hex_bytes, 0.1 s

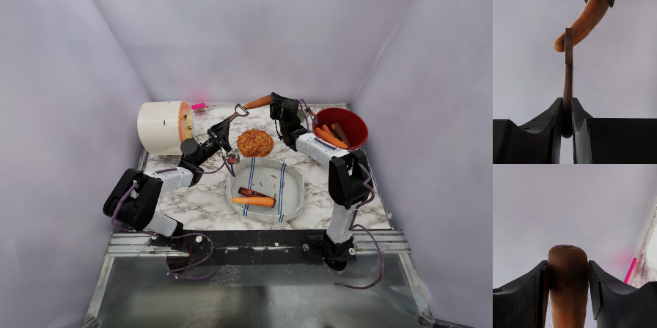R 122 598 660, 0 16 99, -8 98 -16, 39. L -69 586 514, 75 -18 63, 15 98 10, 10. Camera 853, 0 87 49, 100 0 0

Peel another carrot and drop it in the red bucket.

7FE7F08068087FC809FFF7F68177797D67FE7E8FFF
